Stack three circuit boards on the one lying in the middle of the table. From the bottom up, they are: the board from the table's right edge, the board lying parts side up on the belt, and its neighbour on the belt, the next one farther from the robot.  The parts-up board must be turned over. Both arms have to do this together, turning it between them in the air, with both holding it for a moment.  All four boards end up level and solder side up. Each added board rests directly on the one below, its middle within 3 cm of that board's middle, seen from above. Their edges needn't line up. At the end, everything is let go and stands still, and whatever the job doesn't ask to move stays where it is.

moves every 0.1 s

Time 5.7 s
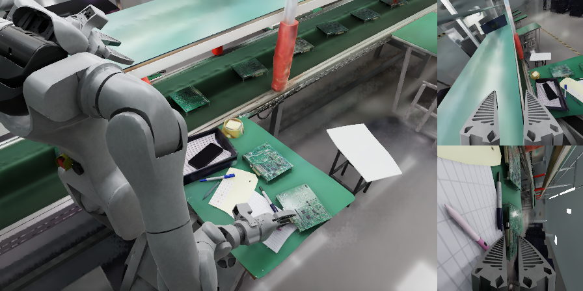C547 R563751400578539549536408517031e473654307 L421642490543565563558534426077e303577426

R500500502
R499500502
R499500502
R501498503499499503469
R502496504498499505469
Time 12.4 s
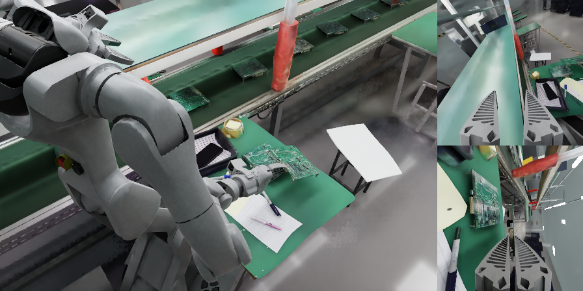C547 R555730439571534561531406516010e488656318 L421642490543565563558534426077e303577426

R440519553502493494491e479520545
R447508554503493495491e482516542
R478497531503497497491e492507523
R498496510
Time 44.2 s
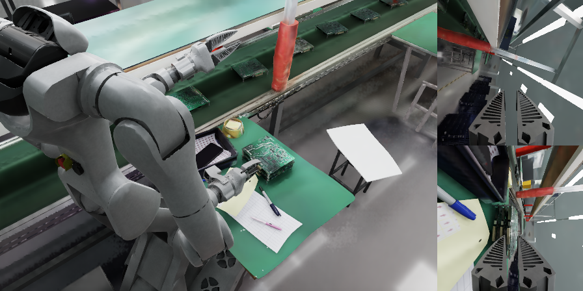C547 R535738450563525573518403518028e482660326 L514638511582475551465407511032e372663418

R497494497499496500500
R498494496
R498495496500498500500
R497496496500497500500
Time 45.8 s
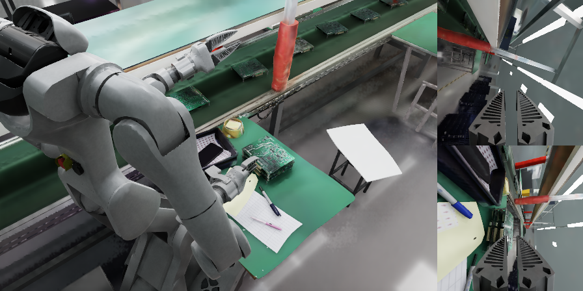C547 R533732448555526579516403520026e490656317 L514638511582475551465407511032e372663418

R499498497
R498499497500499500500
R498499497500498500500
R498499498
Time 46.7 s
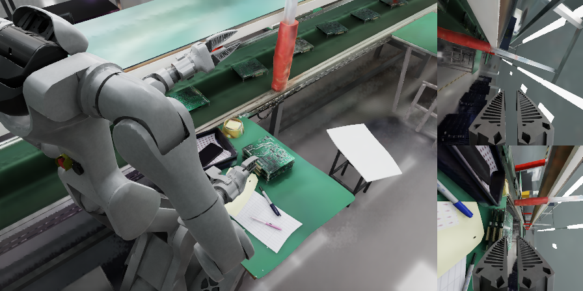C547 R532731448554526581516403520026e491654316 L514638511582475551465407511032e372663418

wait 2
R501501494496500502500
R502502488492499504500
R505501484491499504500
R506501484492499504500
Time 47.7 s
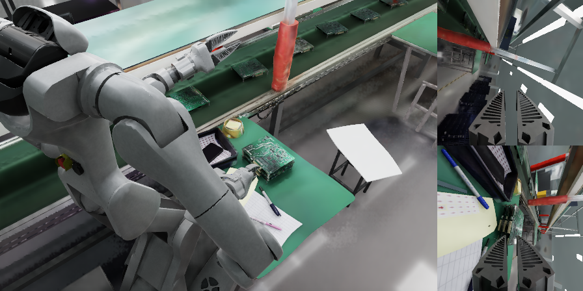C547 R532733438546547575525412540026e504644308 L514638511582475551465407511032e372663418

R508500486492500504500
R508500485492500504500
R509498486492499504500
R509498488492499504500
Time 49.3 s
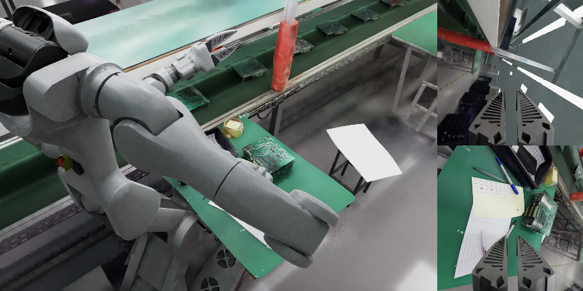C547 R537738414524587543541451577026e524620307 L514638511582475551465407511032e372663418

R502505490494500503500
R506501496496500502500
R506503492494500503500
R507503490492499504500
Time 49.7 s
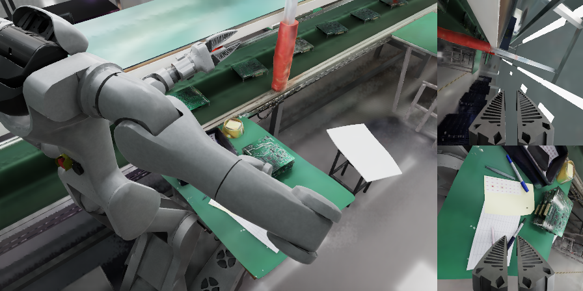C547 R537741409518592534542461582026e526620308 L514638511582475551465407511032e372663418

R507503492493499504500
R506500498496500502500e498504501
R505500497496500502500e497506500
R499507489495500503500
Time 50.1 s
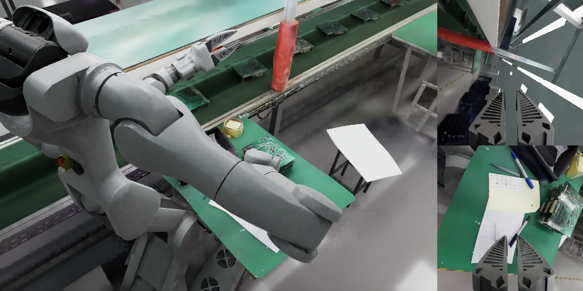C547 R538742406514595527543469585026e526621309 L514638511582475551465407511032e372663418

R501506490495500503500
R504503494495499503500
R504501497496499503500
R503502497497500502500
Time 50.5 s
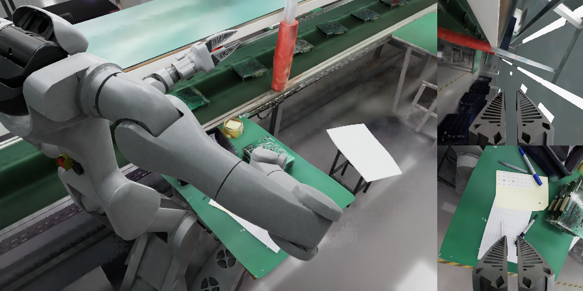C547 R539743402510597520543477587026e526621310 L514638511582475551465407511032e372663418

R502502497497500502500e495510501
R502502497497500502500e494511500
R498505494497500502500
R499503495497500502500
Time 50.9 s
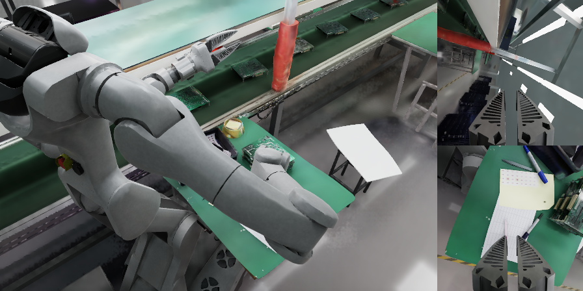C547 R539745400507598516543483589026e525624311 L514638511582475551465407511032e372663418

R502501499
R503501500498500501500
R502501498e495509502
R503500500498500501500e494510501
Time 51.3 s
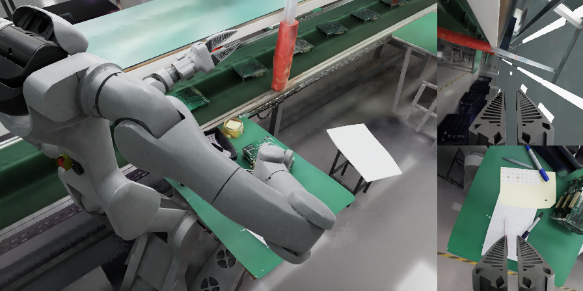C547 R540745400507599514543485589026e525626311 L514638511582475551465407511032e372663418

R498504494497500502500
R500503497498500502500
R503501499498500501500
R501501498498500502500
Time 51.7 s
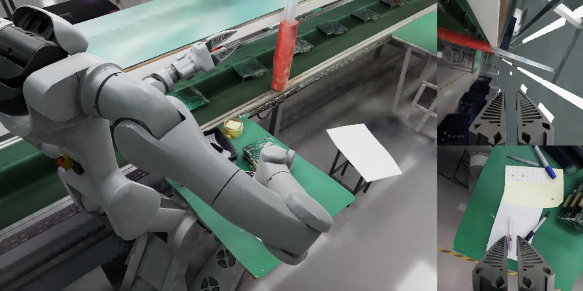C547 R539746397504600509543490590026e524628312 L514638511582475551465407511032e372663418

R502500499498500501500
R502501499498500501500e496507503
R502500501e496507501
hold
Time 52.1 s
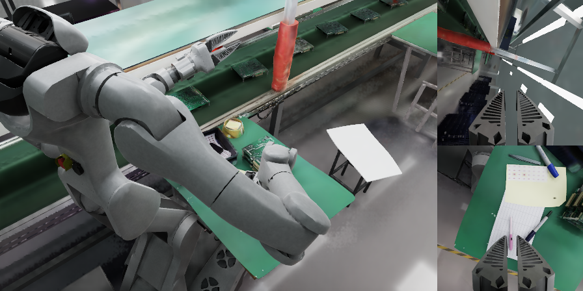C547 R540747396502600507543493590026e523630313 L514638511582475551465407511032e372663418

hold
R502499502
R502499502
R502499502
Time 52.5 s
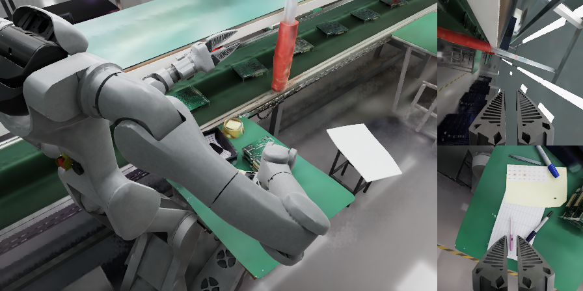C547 R540747396502600507543493590026e523630313 L514638511582475551465407511032e372663418

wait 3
R501505501
R501511501
R499516500
R498513501
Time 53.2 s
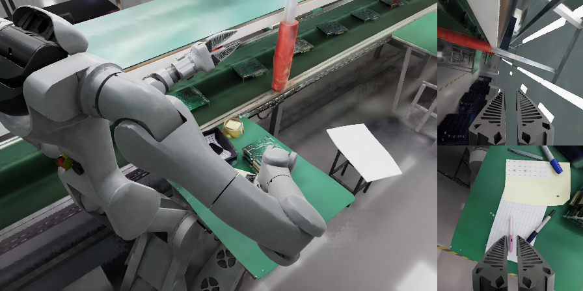C547 R541751396503600507543493590026e521632314 L514638511582475551465407511032e372663418

R498511501
R499511501
R498508500500500501474
R498503501500500500474
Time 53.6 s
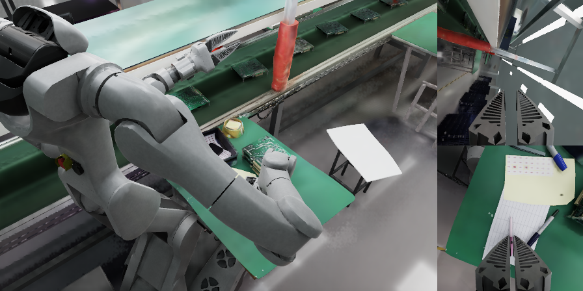C547 R541754397502600507543493590004e520634315 L514638511582475551465407511032e372663418

R498501500500500500492
R498501500
R498501499
R498501499
R497497498500499500500
R496493497500498500500
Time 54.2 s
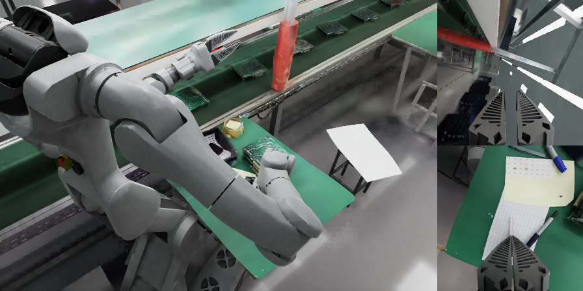C547 R540753397502600507542493591000e521634314 L514638511582475551465407511032e372663418

R492495493500496501500
R490498491500494500500
R488500489500493500500
R491500492500495500500
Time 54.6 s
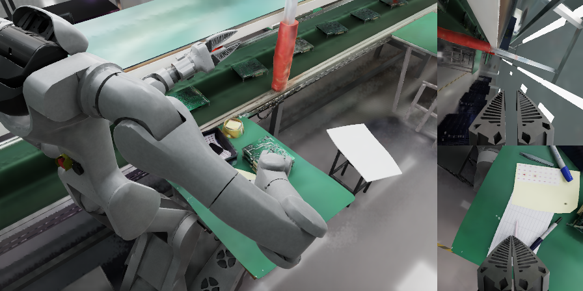C547 R536752394502600507536492593000e521631312 L514638511582475551465407511032e372663418

R494504493499497500500
R495507496500497500500
R496506497500498500528
R498503497500499500528e495504498
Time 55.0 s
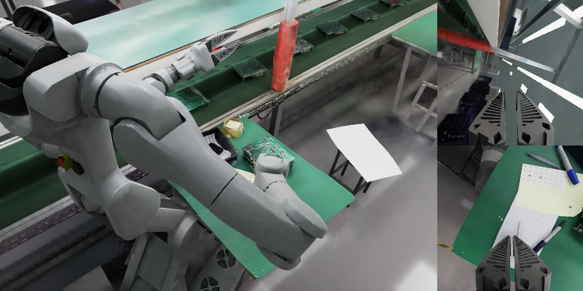C547 R535754393502600508532492594016e521630311 L514638511582475551465407511032e372663418

R499502498499500500521e496504499
R498502497
hold
hold
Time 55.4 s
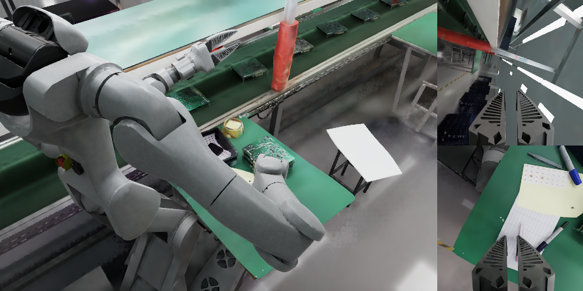C547 R534754392501600507532493594027e520631311 L514638511582475551465407511032e372663418

hold
R501494500
R501488500
R500485500
R498485498
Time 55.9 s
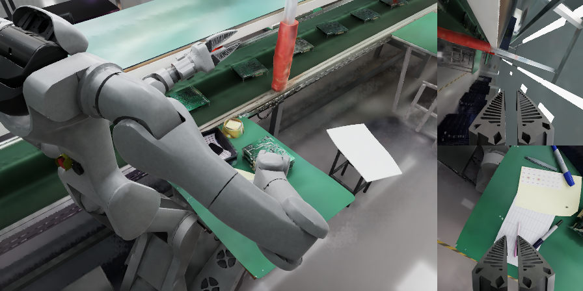C547 R535750393502600507532493594027e522629310 L514638511582475551465407511032e372663418

R498485498
R498485498e500494494
R498488498e498497494
R495497496
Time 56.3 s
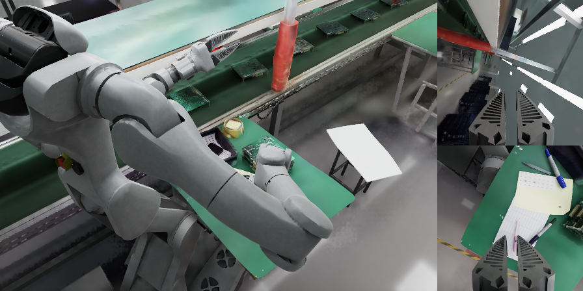C547 R535744393502600507533493594027e522626309 L514638511582475551465407511032e372663418

R496500497
hold
R498500500
R498500501
R498500500
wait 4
R502503503500501500500
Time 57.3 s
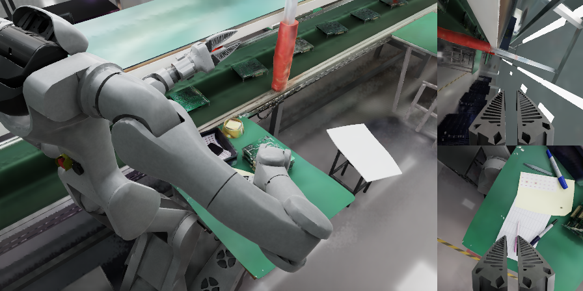C547 R535744392502600507533493594027e522627309 L514638511582475551465407511032e372663418

R505507505500503500500
R508509505501504500500
R508508505501504500500
R506507504500503500500
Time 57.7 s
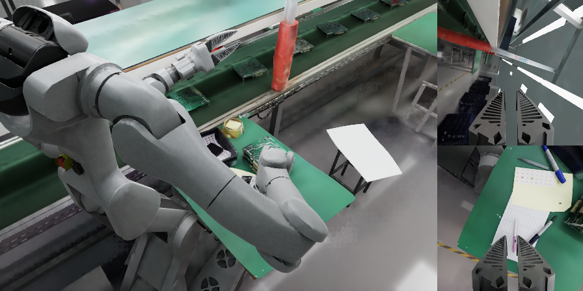C547 R537747394502600507537493593027e521629310 L514638511582475551465407511032e372663418

R505507505500502500500
R506506505500502500500
R505505504500502500500
R504505503500502500500
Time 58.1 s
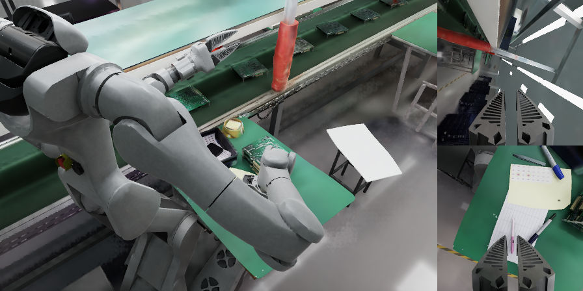C547 R539749396501600507540493591027e520633312 L514638511582475551465407511032e372663418

R504505502500502499500
R503503501
R503504500
R503505500
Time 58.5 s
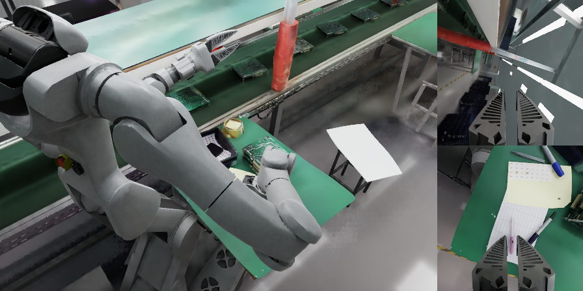C547 R539750396502600507541493591027e519634313 L514638511582475551465407511032e372663418

R502505500
R502505501
R502505501
R502505501
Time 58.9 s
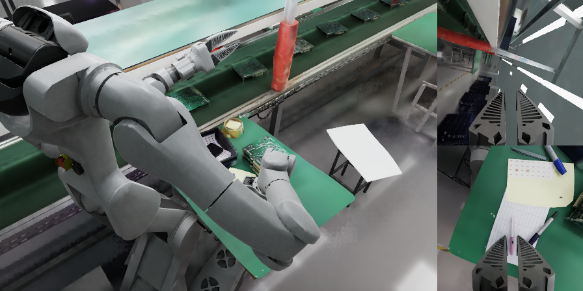C547 R540752396502600507541493591027e519635313 L514638511582475551465407511032e372663418

R501504501
R501504501
R501505501e504499504
R501505501e504499504
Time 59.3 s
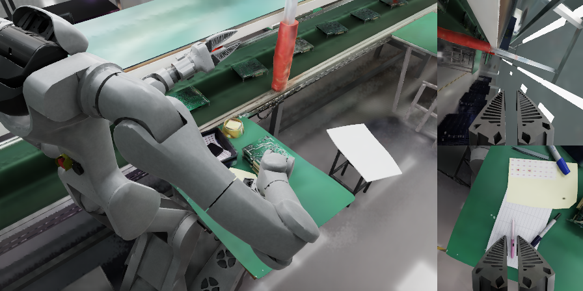C547 R539754396502600507541493591027e519635314 L514638511582475551465407511032e372663418

R505503501
R504502500500501500480
R501502500499500500480
R500501501500500500493
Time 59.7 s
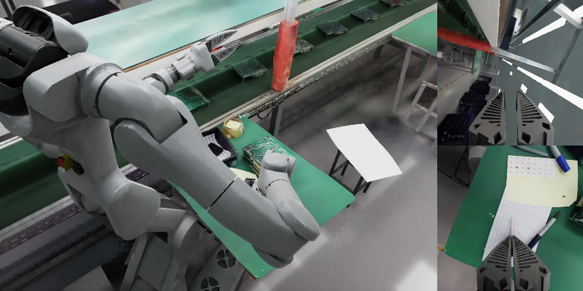C547 R540755396502600507541493591002e519635314 L514638511582475551465407511032e372663418

R501501500500500500506
R501501499500500500505
hold
hold
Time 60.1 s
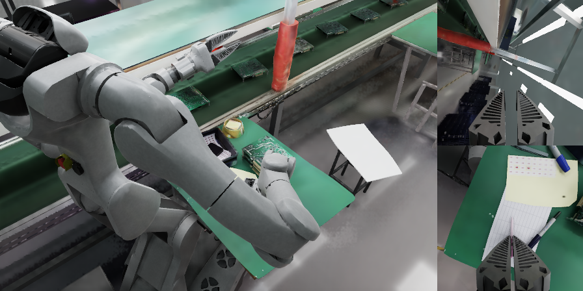C547 R540755396502600507541493591004e519635315 L514638511582475551465407511032e372663418

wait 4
R498500499
R497500498500499500500
R496500497500498500500
R496500497
R495500497500498500500
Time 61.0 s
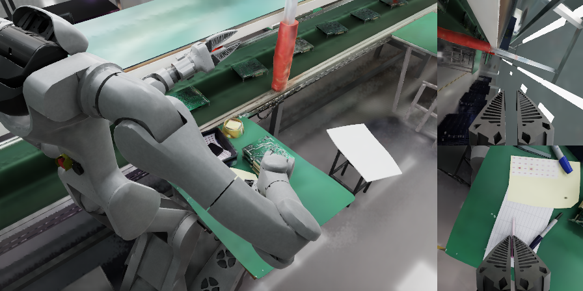C547 R539755395502600507540493591004e520634314 L514638511582475551465407511032e372663418

R496500498
R498500499
hold
hold
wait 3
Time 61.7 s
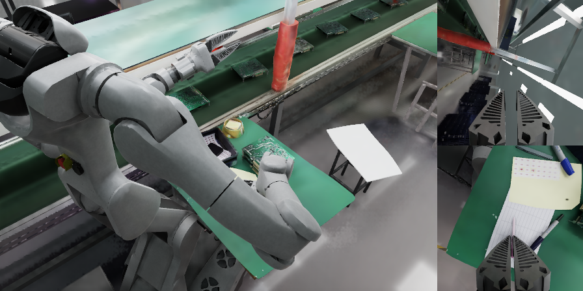C547 R538755395502600507539493592004e520634313 L514638511582475551465407511032e372663418

R500500500500499500516
R500500500500499500516
R500500499500500500510
hold
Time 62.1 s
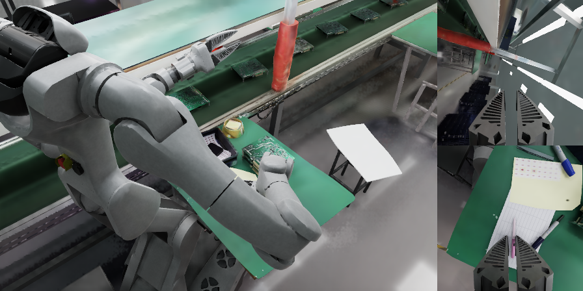C547 R538755395502600507538493592019e520634313 L514638511582475551465407511032e372663418

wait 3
R501500502
R501501504
R502501503
R501503501
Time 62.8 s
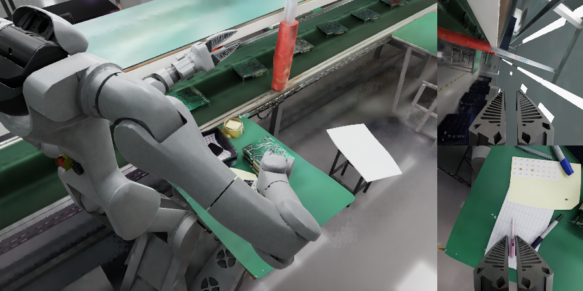C547 R538755396502600507539493592019e519635314 L514638511582475551465407511032e372663418

R500504500
R499503501
R499501501500499500488
R500501501500499500488
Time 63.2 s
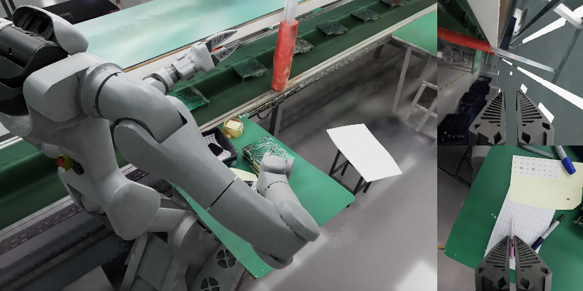C547 R538756396502600507539493592009e519635314 L514638511582475551465407511032e372663418

hold
hold
hold
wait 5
R498497499
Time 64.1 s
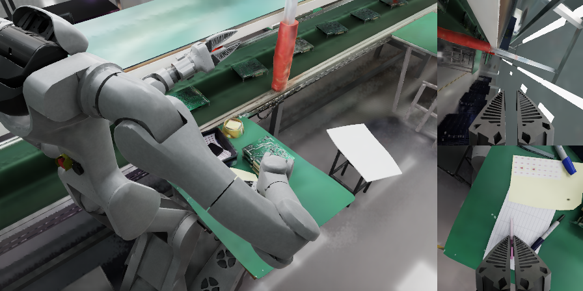C547 R538756396502600507538493592007e519635314 L514638511582475551465407511032e372663418

R496494497
R492495494500498500500
R490498491500496500500
R490500491500495500500
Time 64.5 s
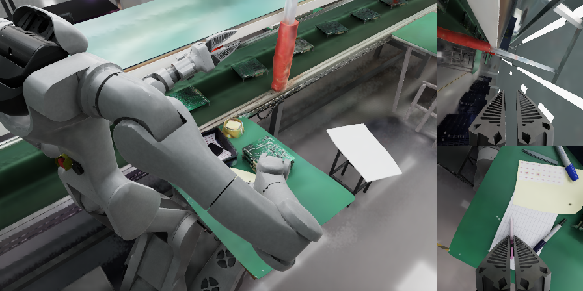C547 R535755394502600507534493594007e520633312 L514638511582475551465407511032e372663418

R493502494
R496505496
R497504498499500500524
R497503498499500501524
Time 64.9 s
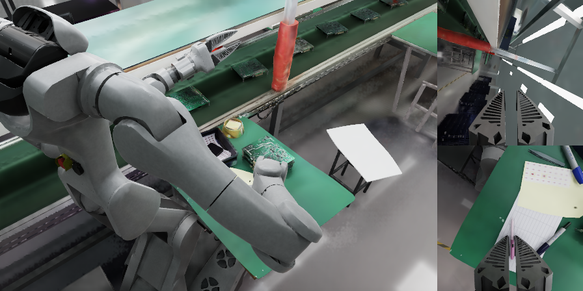C547 R534756392502600507532493594021e519633311 L514638511582475551465407511032e372663418

R499500500500501500515
hold
hold
hold
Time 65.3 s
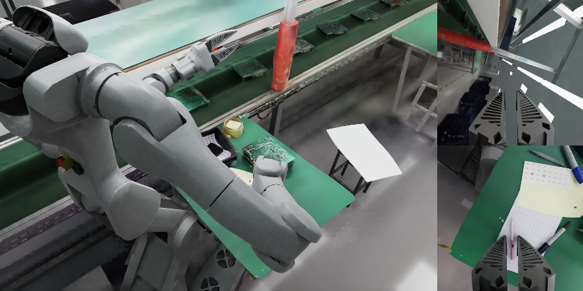C547 R534756393502600507533493594029e519633311 L514638511582475551465407511032e372663418

hold
R500494500
R500488500
R500485499
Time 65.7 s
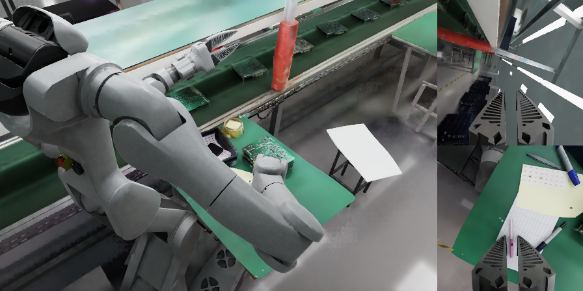C547 R534753393502600507533492594029e520631310 L514638511582475551465407511032e372663418

R500485498
R500485498
R500485498
R500488498e499497496
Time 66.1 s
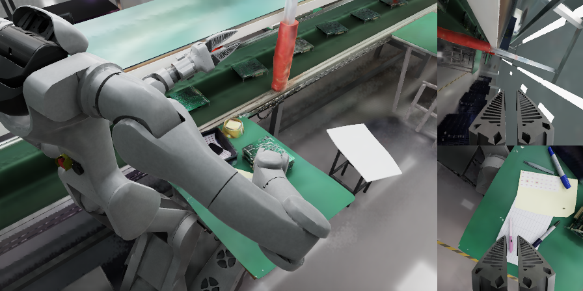C547 R534748393502600507533492594029e522628309 L514638511582475551465407511032e372663418

R500494498e497501497
R496500496
R497501498
hold
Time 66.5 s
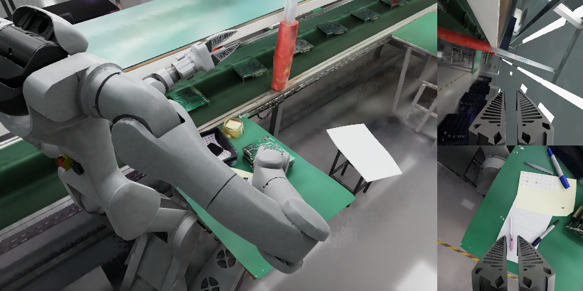C547 R534746392502600507533493594029e521629309 L514638511582475551465407511032e372663418

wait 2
R503499509502504501500e498505502
R511499531508518504500e492518508
R520499553513534509500e483533516
R526500561515544513500e476542524
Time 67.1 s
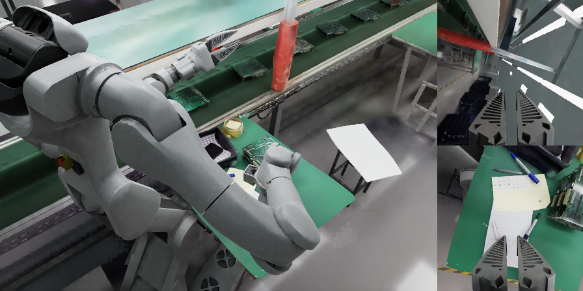C547 R539746406498598519562486577029e517636312 L514638511582475551465407511032e372663418

R523501555515546516500e473542527
R514504540512540516500e475534525
R504506523507526512500e482522518
R500504510502511506500e492510510
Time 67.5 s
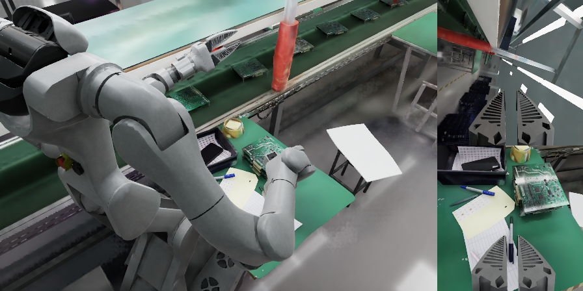C547 R545747420493594535591492540029e509647320 L514638511582475551465407511032e372663418

R501501504500503502500
R501499502
hold
hold
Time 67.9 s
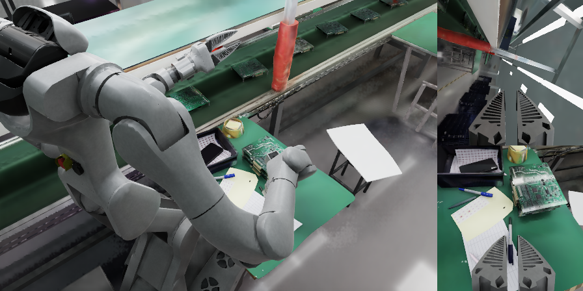C547 R545747420492593535592493539029e509648322 L514638511582475551465407511032e372663418

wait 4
R500506500
R500512500
R501515501
R502515502
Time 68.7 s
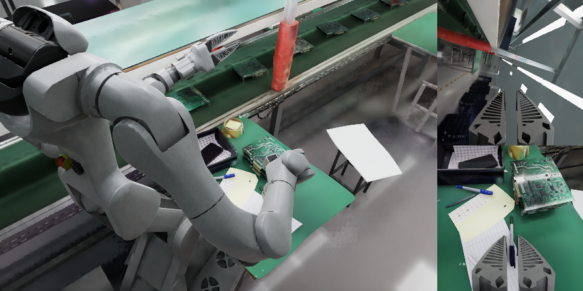C547 R544752420492594534592494539029e508649323 L514638511582475551465407511032e372663418

R502509501
R502508501
R503510501
R502507501501500499480
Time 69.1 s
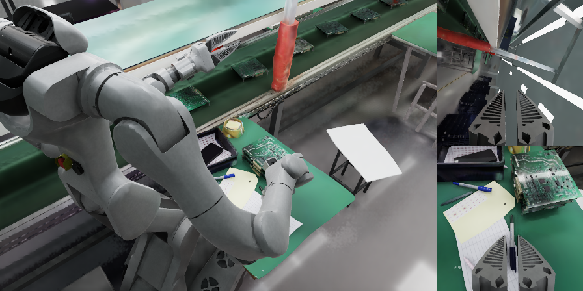C547 R544755420492593535592494538023e507650324 L514638511582475551465407511032e372663418

R503502501501500499480
R502501500500500499491
R502500499
R502500499
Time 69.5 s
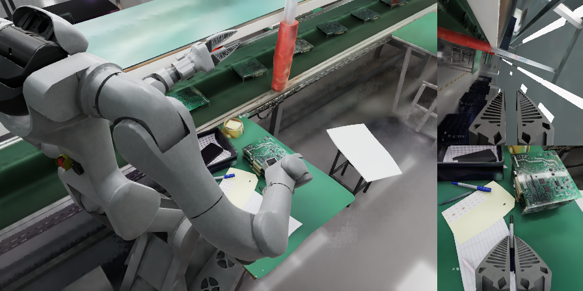C547 R544756421492593535592493539010e506651324 L514638511582475551465407511032e372663418

R502500499
R502498499500507500500
R503496499500515500500
R499500499500518501500
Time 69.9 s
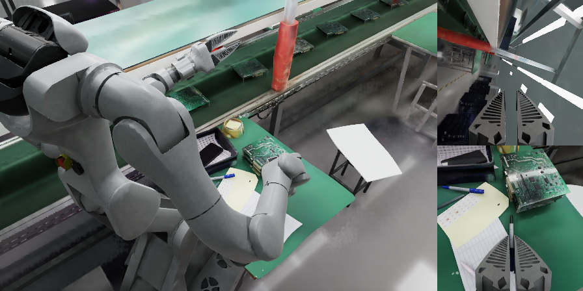C547 R547755421498593536596492526010e504652324 L514638511582475551465407511032e372663418

R495504499500518501500
R495504500500511501521
R495502500500504501521
R499500500500501501514
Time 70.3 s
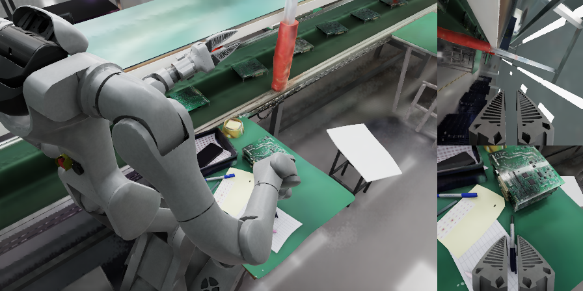C547 R545756420502594535599493514027e499655325 L514638511582475551465407511032e372663418

hold
hold
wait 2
R500493499
R501488498
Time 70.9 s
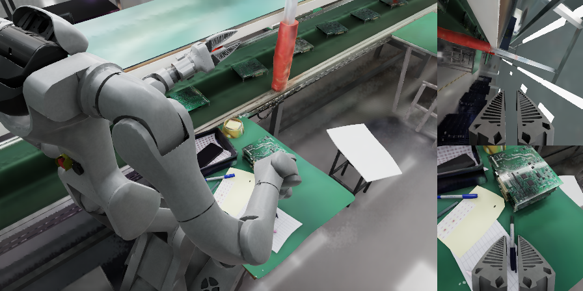C547 R546754420502593536599493513029e499654324 L514638511582475551465407511032e372663418

R501486496
R500486495
R499486495
R499486495
